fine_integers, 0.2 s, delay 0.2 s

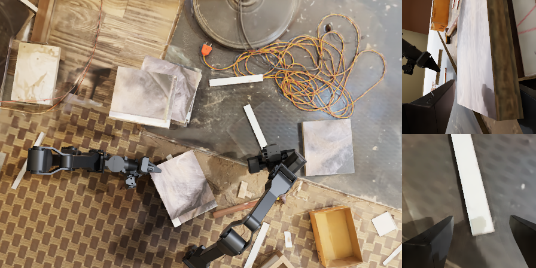R 494 -271 42, 33 38 -87, 77 -64 1, 56. L 168 19 66, 41 -84 -36, -37 21 -90, 49. Camera 320 -73 1537, 4 3 -100, 63 -78 0
49353,-27083,4249,-25754,-12083,-6977,5595,16768,1884,6618,-8532,23515,-17030,4918

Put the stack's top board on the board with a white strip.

49350,-27061,4228,-25751,-12087,-6971,5648,16993,1799,4087,-9753,24950,-14671,7306
